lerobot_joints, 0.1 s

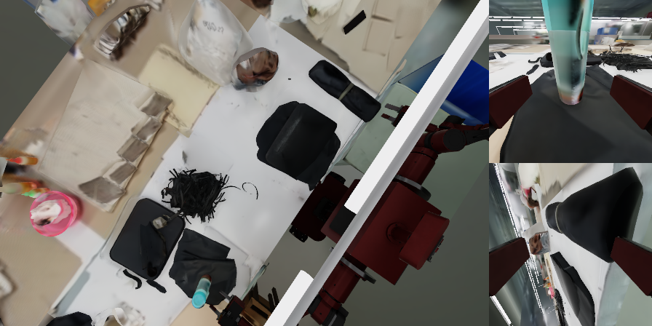R joints -1 -45 -67 -101 47 -36 99, 59 -658 132, 86 -9 -50, -50 5 -87, 91. L joints -61 -70 22 -87 -111 63 81, 259 824 125, 98 0 -18, 0 -100 1, 92. Camera 551 125 1290, 2 -4 -100, -82 -57 0
{"right_j1.pos": -1.2, "right_j2.pos": -44.9, "right_j3.pos": -66.8, "right_j4.pos": -101.3, "right_j5.pos": 47.3, "right_j6.pos": -36.3, "right_j7.pos": 99.0, "right_grip.pos": 99, "left_j1.pos": -61.2, "left_j2.pos": -69.7, "left_j3.pos": 22.4, "left_j4.pos": -87.3, "left_j5.pos": -111.3, "left_j6.pos": 63.5, "left_j7.pos": 80.6, "left_grip.pos": 100}

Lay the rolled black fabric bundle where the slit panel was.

{"right_j1.pos": 1.3, "right_j2.pos": -46.1, "right_j3.pos": -71.7, "right_j4.pos": -95.8, "right_j5.pos": 43.6, "right_j6.pos": -41.4, "right_j7.pos": 100.7, "right_grip.pos": 100, "left_j1.pos": -61.2, "left_j2.pos": -69.6, "left_j3.pos": 22.2, "left_j4.pos": -86.8, "left_j5.pos": -111.6, "left_j6.pos": 63.8, "left_j7.pos": 81.0, "left_grip.pos": 100}
